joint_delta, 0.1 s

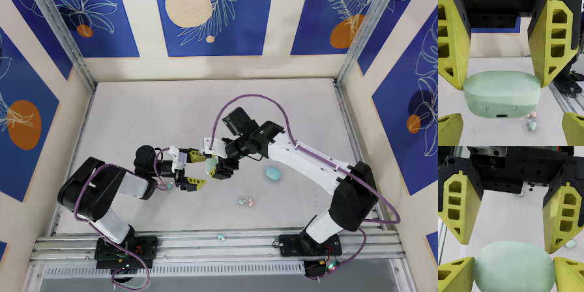R joints 44 88 74 -45 -30 -41, 216 16 192, -2 67 -74, 100 6 2, 59. L joints -23 94 20 73 70 0, 209 42 164, -6 -100 -2, -100 6 2, 75. Camera -179 -9 961, 52 0 -86, -2 -100 -1

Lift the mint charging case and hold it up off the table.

R500500500500500500494 L482494512471462527499
